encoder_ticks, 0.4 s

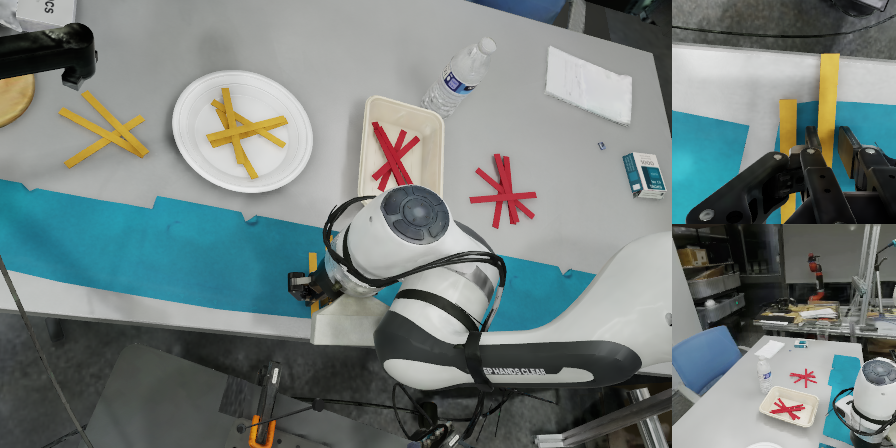R joints -52 50 43 -144 -98 148 58, 357 74 19, 0 1 -100, -34 94 1, 21. Camera 53 246 865, 45 -17 -88, 27 -91 31
1453,2618,2541,415,936,3736,2710,21

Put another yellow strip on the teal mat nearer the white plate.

1366,2505,2673,344,1094,3733,2590,21
